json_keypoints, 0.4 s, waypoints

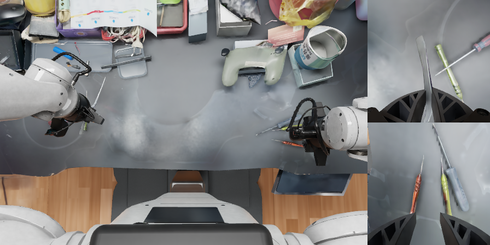R 182 -320 99, 0 0 -100, 100 1 0, 26. L 244 277 84, -5 4 -100, 44 90 1, 13. Camera 142 -6 854, 10 2 -99, 0 -100 -2
{"right": {"points": [182.0, -320.6, 218.6, 159.1, -320.4, 98.6, 204.6, -320.0, 98.6]}, "left": {"points": [249.8, 272.2, 203.4, 251.7, 291.5, 83.8, 236.9, 261.5, 83.4]}}

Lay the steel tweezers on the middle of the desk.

{"right": {"points": [170.2, -325.0, 193.6, 147.1, -322.2, 73.7, 192.3, -326.8, 73.5]}, "left": {"points": [232.2, 116.0, 203.6, 231.3, 127.2, 83.8, 225.2, 108.1, 83.7]}}
